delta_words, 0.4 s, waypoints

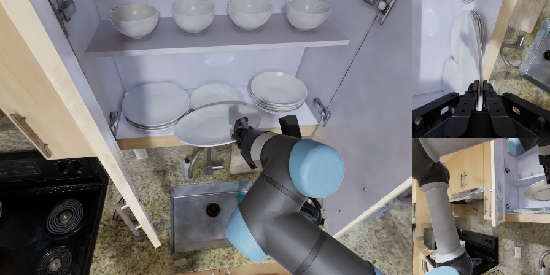R 82 442 380, -25 63 73, 32 77 -55, 6. Camera 1432, 0 75 66, 100 0 0

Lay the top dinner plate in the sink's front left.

R right 12 down 7 near 66 tipnear 4 cw 4 tipright 2 close 6
